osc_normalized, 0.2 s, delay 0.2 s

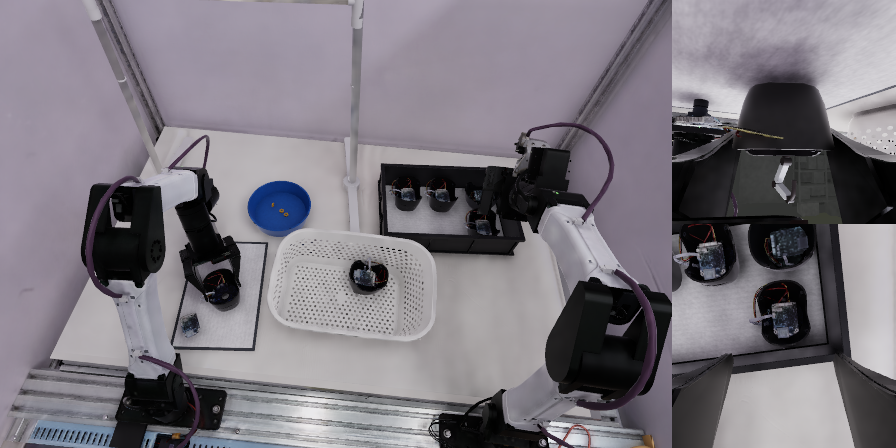R 438 -333 168, 72 -5 -69, -6 -100 0, 78. L 244 266 45, -40 -22 -89, 52 -86 -2, 67. Camera -128 1 874, 56 3 -83, 9 -100 3

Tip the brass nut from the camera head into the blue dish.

[0.000, 0.000, 0.000, 0.000, 0.000, 0.000, -0.78, -0.003, 0.000, -0.001, 0.000, 0.000, 0.000, -0.27]
